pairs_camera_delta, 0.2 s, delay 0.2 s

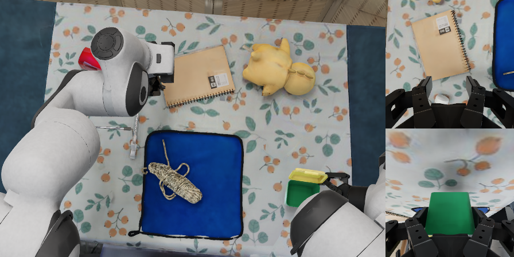R 321 184 1283, -77 1 64, -16 97 -21, 64. L -84 -139 1250, 25 8 96, -2 100 -8, 53. Camera 1356, 0 -23 -97

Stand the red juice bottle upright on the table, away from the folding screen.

R: position x=+6 y=+11 z=+31 rotation rx=-1.3 ry=-1.4 rz=-1.9 grip=-40 | L: position x=-52 y=-15 z=+25 rotation rx=-2.0 ry=-11.5 rz=+9.1 grip=+11
